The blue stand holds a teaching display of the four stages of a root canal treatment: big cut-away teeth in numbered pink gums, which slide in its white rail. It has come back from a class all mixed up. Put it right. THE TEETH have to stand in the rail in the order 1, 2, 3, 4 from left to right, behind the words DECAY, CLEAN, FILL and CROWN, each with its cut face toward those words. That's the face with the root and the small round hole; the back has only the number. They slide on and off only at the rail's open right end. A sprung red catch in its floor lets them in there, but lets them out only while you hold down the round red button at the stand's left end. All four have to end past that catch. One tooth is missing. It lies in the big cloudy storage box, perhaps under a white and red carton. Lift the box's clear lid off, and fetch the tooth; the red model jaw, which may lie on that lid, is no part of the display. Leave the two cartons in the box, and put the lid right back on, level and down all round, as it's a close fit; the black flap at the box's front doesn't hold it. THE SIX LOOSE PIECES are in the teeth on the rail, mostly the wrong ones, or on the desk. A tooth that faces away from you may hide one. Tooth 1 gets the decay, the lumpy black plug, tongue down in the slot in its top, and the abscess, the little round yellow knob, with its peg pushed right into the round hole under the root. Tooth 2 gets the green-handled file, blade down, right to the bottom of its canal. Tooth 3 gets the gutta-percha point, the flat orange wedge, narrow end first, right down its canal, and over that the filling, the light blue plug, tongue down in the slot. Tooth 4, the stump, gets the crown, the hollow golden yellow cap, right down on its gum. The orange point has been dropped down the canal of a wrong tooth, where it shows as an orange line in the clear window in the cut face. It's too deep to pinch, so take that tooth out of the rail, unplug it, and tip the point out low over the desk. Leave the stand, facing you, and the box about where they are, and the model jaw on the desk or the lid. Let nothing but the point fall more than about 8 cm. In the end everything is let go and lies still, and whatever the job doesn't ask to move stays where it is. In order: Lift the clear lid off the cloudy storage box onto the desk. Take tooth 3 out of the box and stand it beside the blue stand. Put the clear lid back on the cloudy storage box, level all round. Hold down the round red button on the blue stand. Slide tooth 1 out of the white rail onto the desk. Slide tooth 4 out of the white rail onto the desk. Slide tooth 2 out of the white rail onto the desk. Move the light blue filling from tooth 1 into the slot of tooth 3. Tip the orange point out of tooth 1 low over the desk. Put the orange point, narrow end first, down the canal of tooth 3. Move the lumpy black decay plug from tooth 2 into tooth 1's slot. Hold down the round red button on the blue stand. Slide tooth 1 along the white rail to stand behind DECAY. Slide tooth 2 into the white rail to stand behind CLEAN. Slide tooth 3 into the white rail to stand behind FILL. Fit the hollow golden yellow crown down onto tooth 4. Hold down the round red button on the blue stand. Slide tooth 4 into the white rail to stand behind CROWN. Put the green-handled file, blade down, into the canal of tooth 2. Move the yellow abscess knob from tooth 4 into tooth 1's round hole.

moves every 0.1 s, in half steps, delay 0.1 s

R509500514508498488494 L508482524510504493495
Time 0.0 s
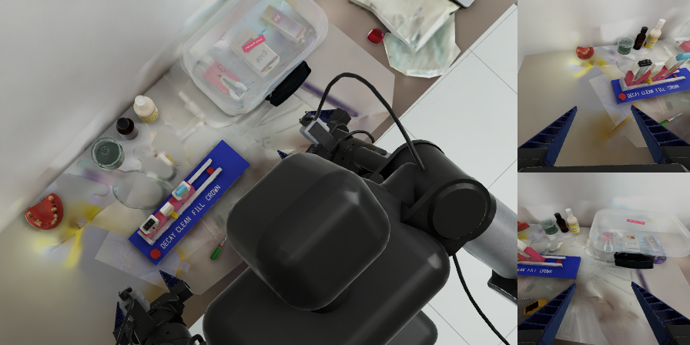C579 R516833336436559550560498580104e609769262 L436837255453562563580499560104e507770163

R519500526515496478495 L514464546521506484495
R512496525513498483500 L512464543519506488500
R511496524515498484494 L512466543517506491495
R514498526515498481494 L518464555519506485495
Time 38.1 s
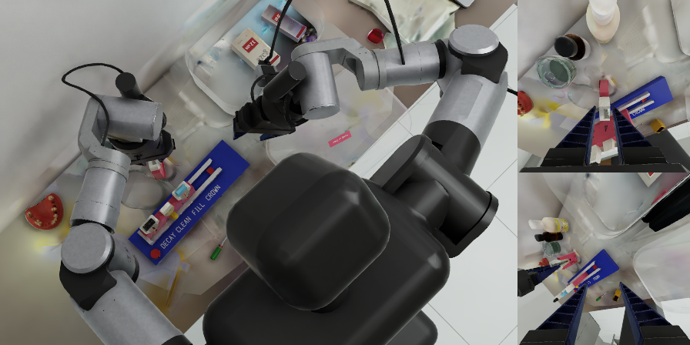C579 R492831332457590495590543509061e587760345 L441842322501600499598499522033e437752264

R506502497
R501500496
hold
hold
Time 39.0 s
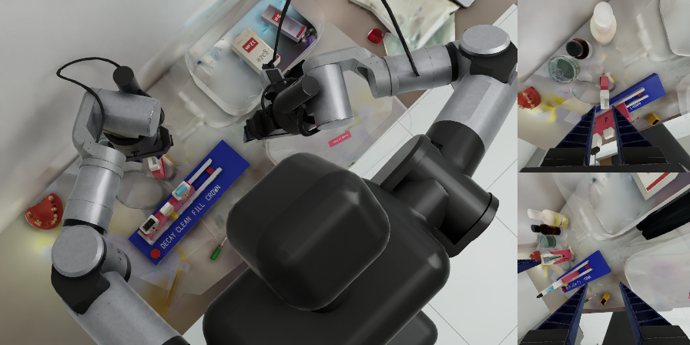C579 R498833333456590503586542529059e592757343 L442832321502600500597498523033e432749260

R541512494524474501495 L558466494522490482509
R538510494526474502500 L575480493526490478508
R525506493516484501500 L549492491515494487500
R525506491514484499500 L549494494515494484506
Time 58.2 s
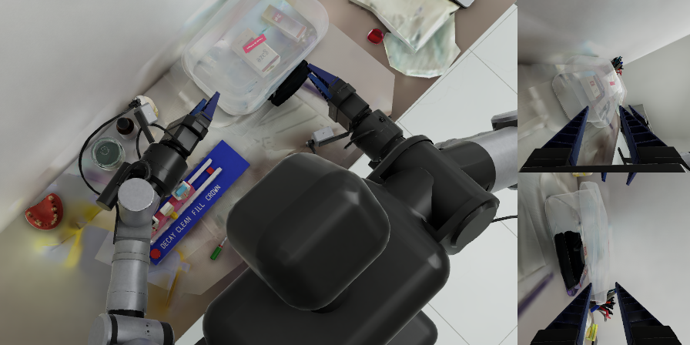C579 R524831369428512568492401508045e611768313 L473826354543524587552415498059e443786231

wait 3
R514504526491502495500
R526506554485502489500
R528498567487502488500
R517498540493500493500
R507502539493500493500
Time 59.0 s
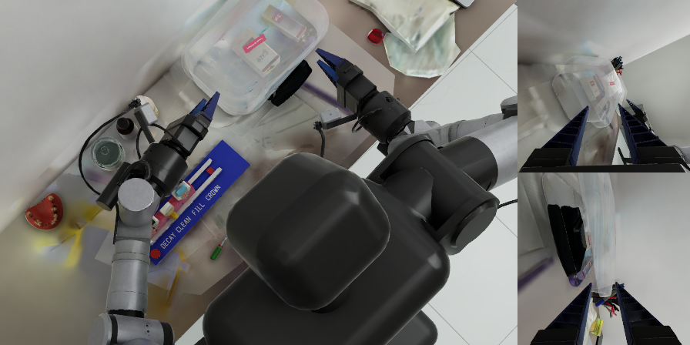C579 R530832380430523568485403518045e612762318 L473826354543524587552415498059e443786231

R506510552490500490500
R488500549
R474504534
R481504515500500500460
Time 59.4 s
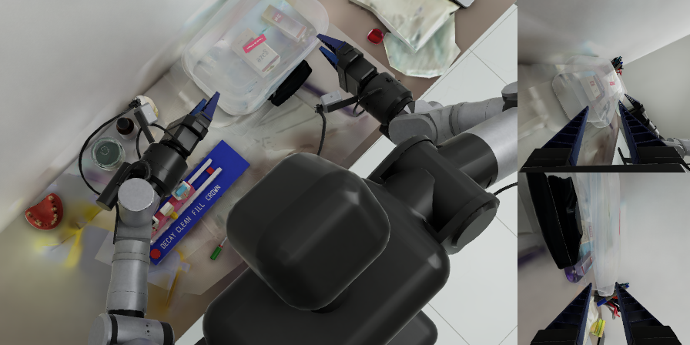C579 R529834388432529567481404523045e611760322 L473826354543524587552415498059e443786231

R493500507500500500460
R496500502500500500469
R496498502500500500472
R496498502500498500472
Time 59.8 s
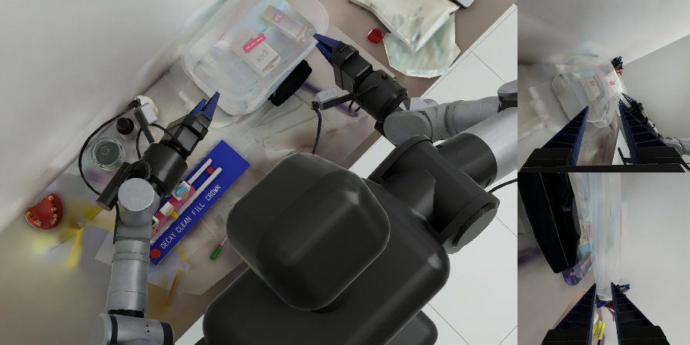C579 R528835389432530567481405523028e610762322 L473826354543524587552415498059e443786231

R496498502501498501472
R500498497501500501490
R504498493500504500490
R505498491
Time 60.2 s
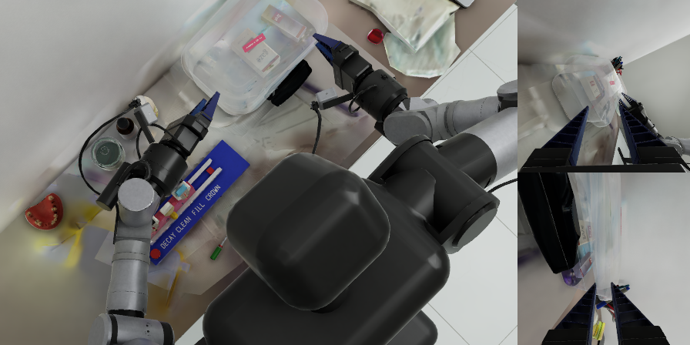C579 R528834388432529568481404522028e611762322 L473826354543524587552415498059e443786231

R505498491500504500490
R503490497500502500520
R499480501499500501520
R499492504500500500519
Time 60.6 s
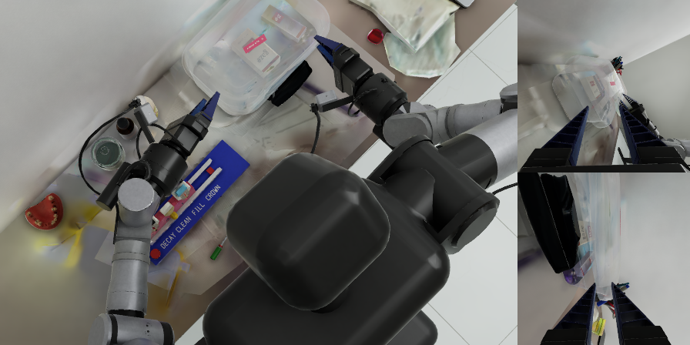C579 R529832388433529569482404523044e611762321 L473826354543524587552415498059e443786231

R500512500500500500505
R499522499
R499520501
R505508494
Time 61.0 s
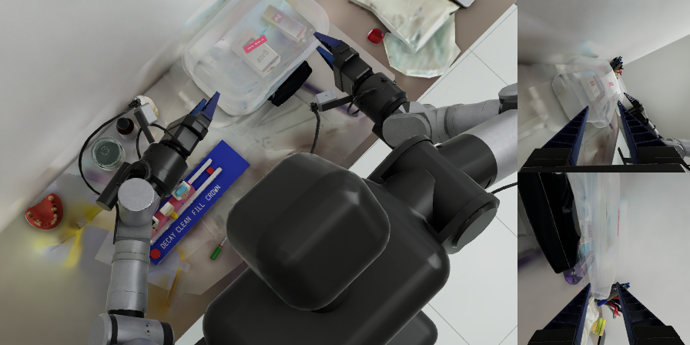C579 R529835388434529569482404523049e611762321 L473826354543524587552415498059e443786231

R511500488
R512496487
R510496490
R508496491
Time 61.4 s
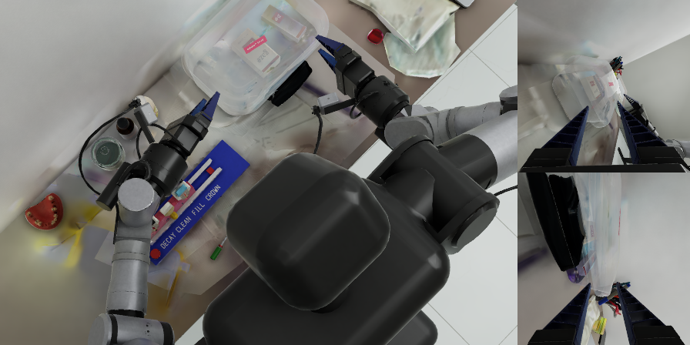C579 R530835386434529569481404523049e612762320 L473826354543524587552415498059e443786231

R510496493
R510498493
R507498493
R504498493
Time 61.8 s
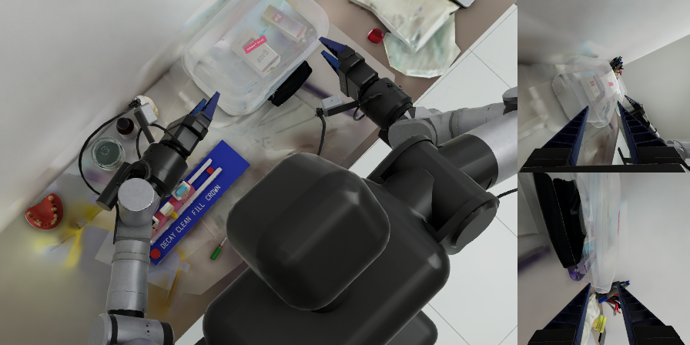C579 R532834385434529569482404523049e612761320 L473826354543524587552415498059e443786231

R504498496
R503500497
hold
hold
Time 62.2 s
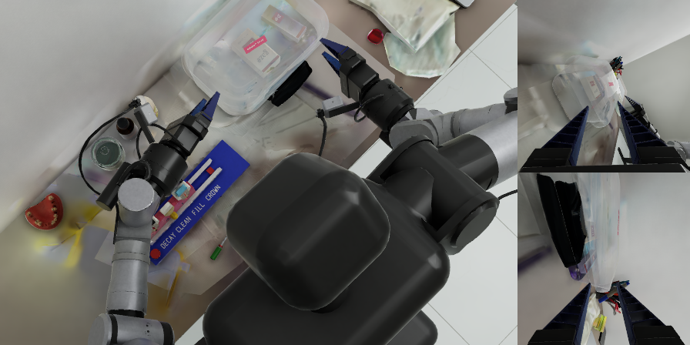C579 R532834384433529569481404523049e613759320 L473826354543524587552415498059e440784230

hold
R498492479494498497500 L486488476496502507494
R493484461490498493500 L470478453492502514494
R487478452488496492500 L463474443492504520500
R489486471493496496500 L487482467496504513500
R473492470488496495500 L486490468495504514492
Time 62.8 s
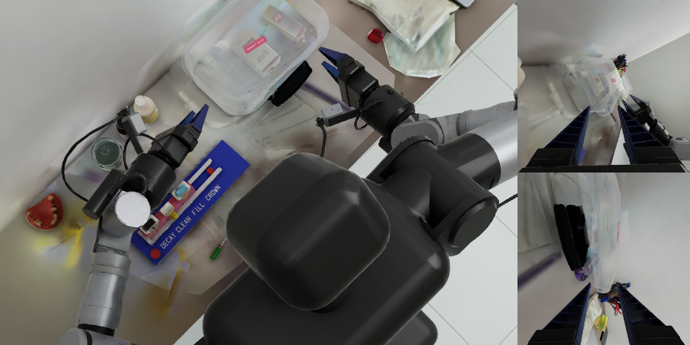C579 R531831377434537565477407528049e615754321 L467822345541533585559420502054e429775224

R457494458483496489500 L477494454489504520492
R444486451481494491500 L467492450490504526495
R440488453480492489500 L478492447490508526491e454424485
R440490453481492488500 L477494446488508525491e473452470
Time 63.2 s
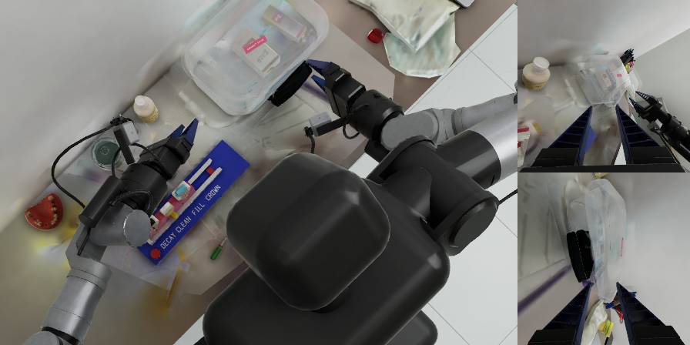C579 R522831368437552557466415540049e614752325 L461821335537546581571430507042e419762220

R440488453483494489500 L474494449488506522495
R442490451480494489494 L473490450490506523491
R440490450481494488494 L473490447490506523492
R442490454483494489500 L474492446490506523500
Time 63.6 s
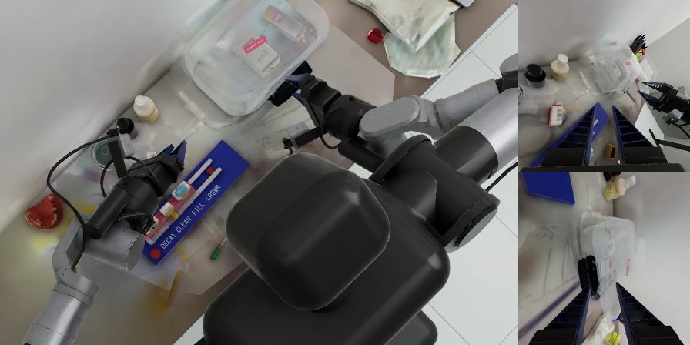C579 R512831358441566547456426551044e607753332 L456820324532558575582443510030e414754214

R439492451481494491500 L474494446490508523492
R440494453483494489500 L475494444490508523492
R440494453483494489500 L474496449491508524495
R442494454483494489495 L477496449492510523491
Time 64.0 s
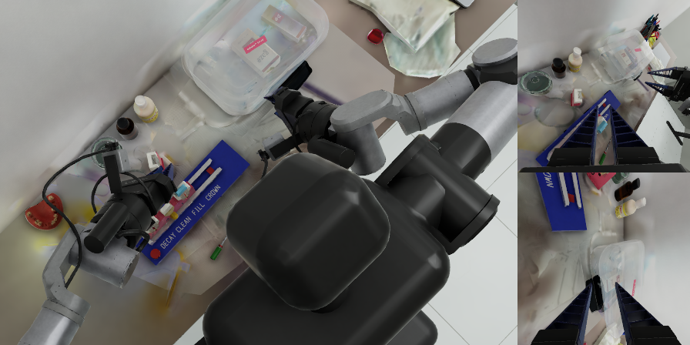C579 R501831347447578534448438559044e596759338 L450820312525569568591459509022e412747207

R440494456483494489495 L475498444492510523492
R442496457483494489500 L475500444492510523495e502478466
R443500458483494487500e420542510 L478502444492512523493e503482465
R443502455483494487500e414540505 L478506444495512523494
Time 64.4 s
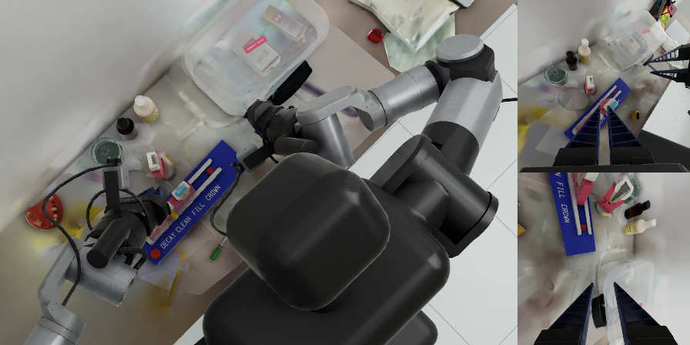C579 R491832337454587520439453564040e581767342 L446819301518576562597474503011e412742201

R442500460483496489500 L478506447495512523500
R443502461484496488500 L481514444495512523500
R445504460483496487500 L482518443498514523500
R446506458483496487500 L485522443497514521500
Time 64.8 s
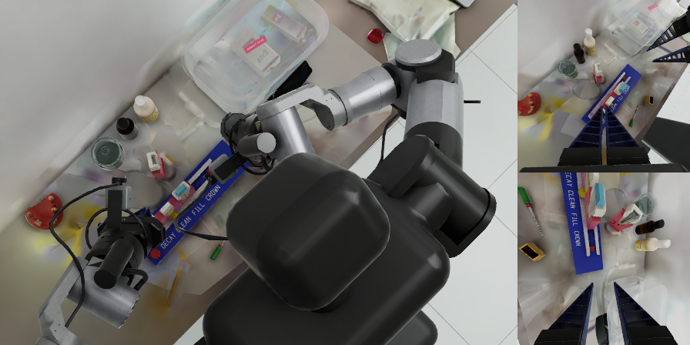C579 R480833327463593506433469568040e564772342 L441822290510580560599491494007e413738194

R446508461483496487500 L488530448498512520493
R446510458483496487500 L490540449501514520493
R449512461484498485500 L491542448502514518500
R452518461484498485500 L497552456504514520500
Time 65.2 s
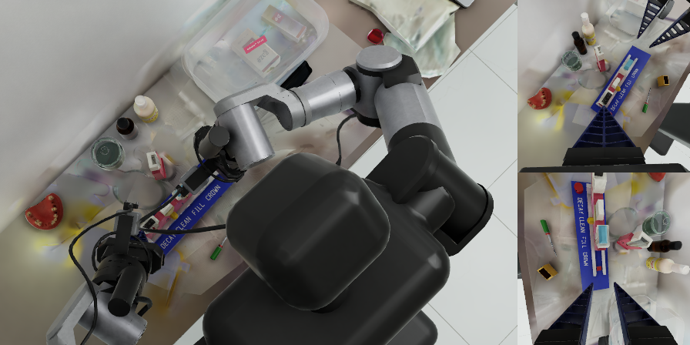C579 R470835317473596492429486569040e547774340 L438828280504580560598507484000e416739187

R455524463483496487500 L503560465505514518500
R461524469484496488500 L506560467505512515500
R474514484491500492500e460488493 L499540477502506510500
R486504495e480486504 L504532487502504507500
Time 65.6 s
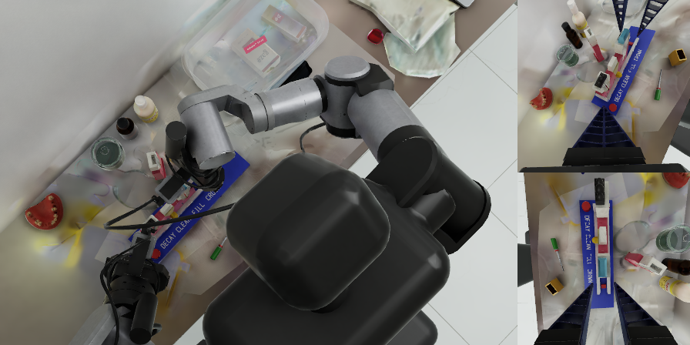C579 R462840310482597481426499568040e536774336 L439839274500578562595518476000e419745182

R494502500 L503530497505506510500
L505534494503506508500
L503526497503506508500
R496500502 L501520496503504506500
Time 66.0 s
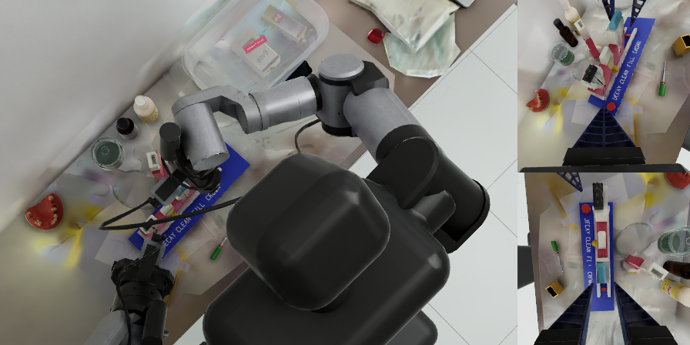C579 R462840310482597481426500568040e534773337 L440845274498576565592526472000e421750181

R496500502 L500516497502502504500
L499514499502502504500
L499512499e512516490
L500512497502502504500
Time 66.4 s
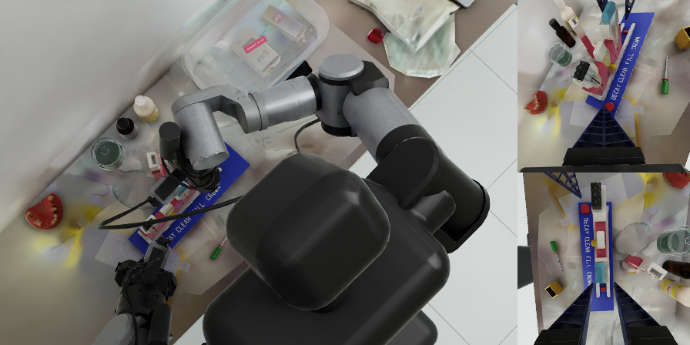C579 R462840310482597482427499568040e534773337 L441847274498575566591529471000e423754180

R499500499e495490506 L500510497
Re495490506 L499508499
L497508500500502503500
L497504500
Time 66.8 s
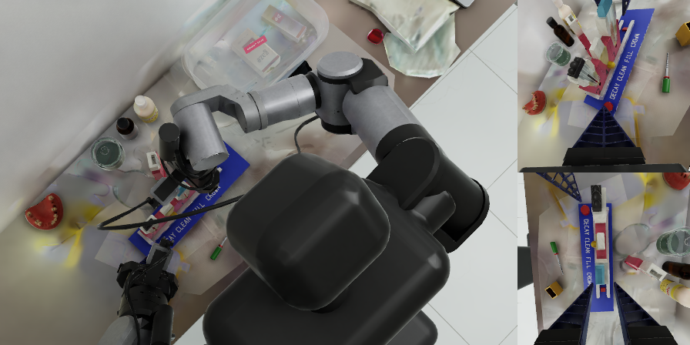C579 R461840310482597482427499568040e534772337 L441849274497574567591530471000e425755179

hold
hold
hold
hold
hold
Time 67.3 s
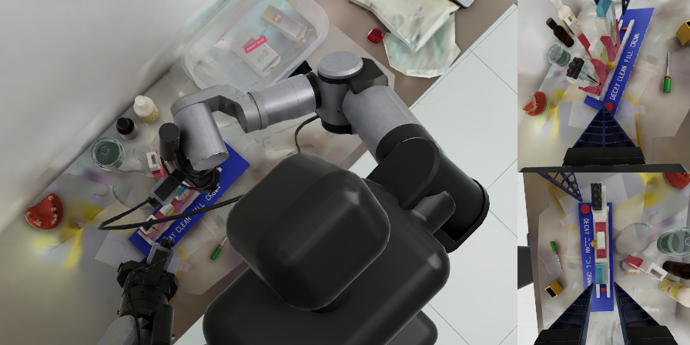C579 R462840310482597482427499568040e534772337 L441849274497574567591530470000e425756179

hold
L500516497
L501526496
L504526496
L501520496
L501512499
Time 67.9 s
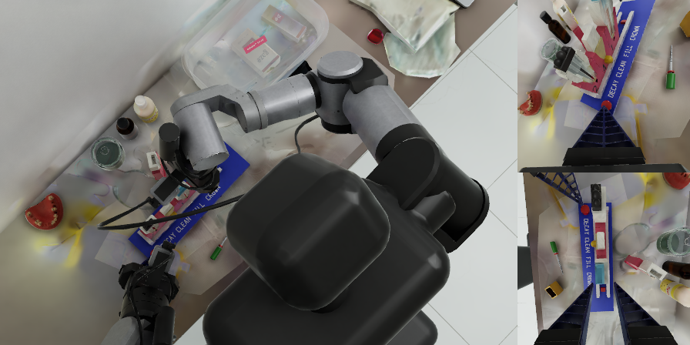C579 R462840310482597482427499568040e534772338 L441854273497575567590530470000e426758179

L500510500
L500510503
L500512503
L501510501
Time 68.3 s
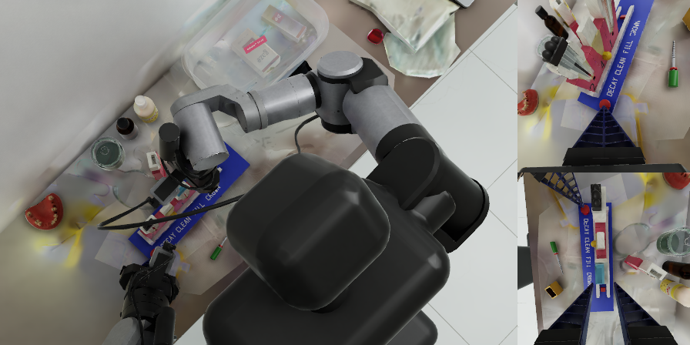C579 R462840310482597482427499568039e534772338 L441856273497575567590530470000e427760179

L501512501
L501512499
L501508499
L501504499
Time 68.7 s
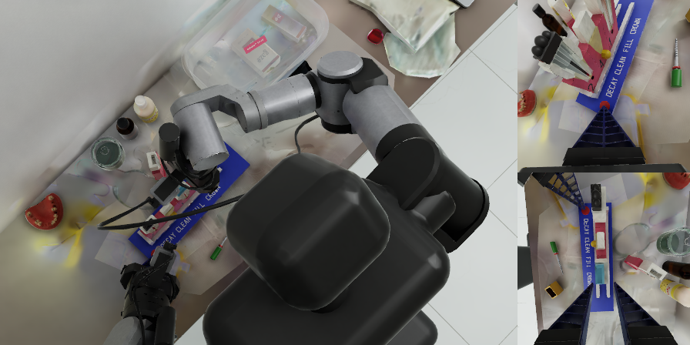C579 R462840310482597482427499568039e534772337 L441857273497574567590531470000e428761179

L501504499
L501504499
L501504499
L501504499
L501504499
L501504499
L501504499
L501504499
L501504499
L501504499
L501504499
R498518496 L501502499500498500505
R495536493
R500528492
R500524492499498499500
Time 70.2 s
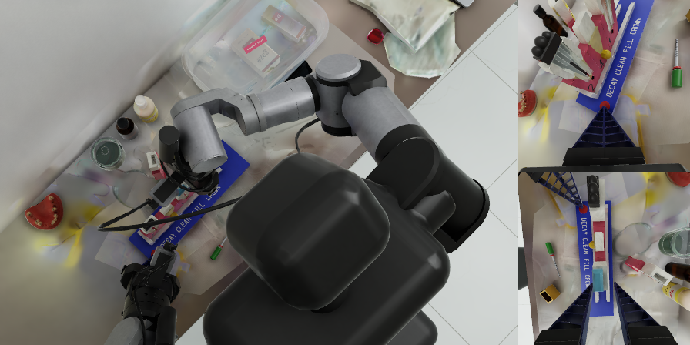C579 R461845310482597482427499568039e534773336 L441857273497574567590531470000e428762179

R497526492
R501528490
R500524492
R498520493
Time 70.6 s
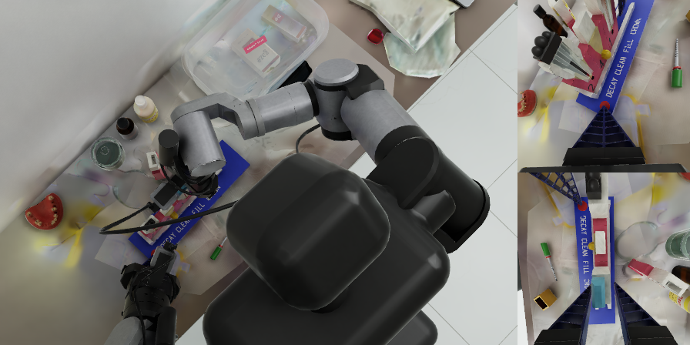C579 R460849309482597481426499568039e533775335 L441857273497574567590531470000e428762179

R500516494
R500514494
R500512494
R500510494
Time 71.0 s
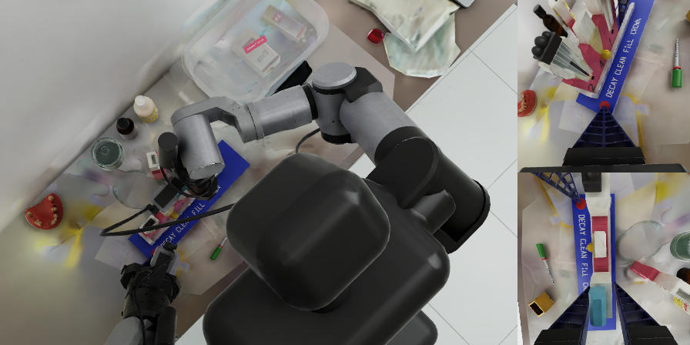C579 R460851308482597481426499568039e533775333 L441857273497574567590531470000e428762179

R500510494499500499495
R500510494499500499495
R501508496500500500490
R501504496500498500490
